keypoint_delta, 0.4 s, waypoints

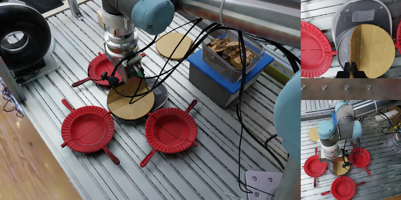R -68 630 534, 0 100 0, 51 0 -86, 3. Camera 729, 2 81 59, 100 -2 0

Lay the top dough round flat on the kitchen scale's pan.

R495520515502500496498500504
